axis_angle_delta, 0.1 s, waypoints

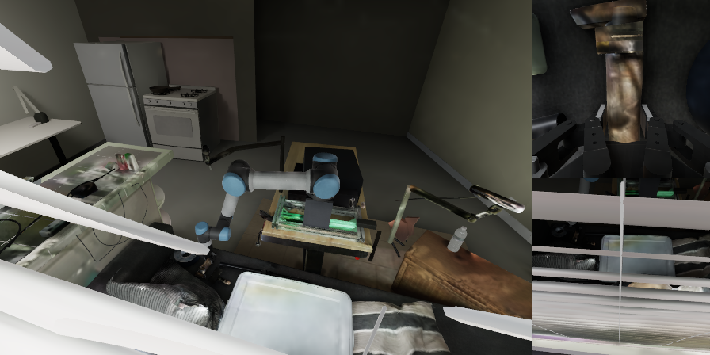R 189 -622 -292, -6 1 -100, -24 -97 0, 37. Camera 1152 -27 990, -82 -20 -53, -23 97 0

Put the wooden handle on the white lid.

position: 0.0 0.0 3.1; rotation: -0.41 -0.45 0.79 0.6; gripper: 0.0
